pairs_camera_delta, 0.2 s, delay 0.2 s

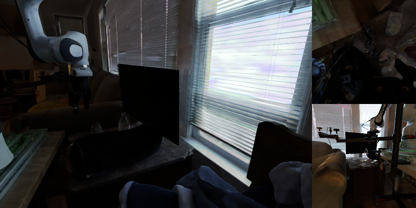R -352 36 776, -5 97 24, 10 -24 97, 88. Camera 490, 1 -96 -26

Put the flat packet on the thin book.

position x=-28 y=+38 z=+52 rotation rx=+1.1 ry=+3.6 rz=+0.4
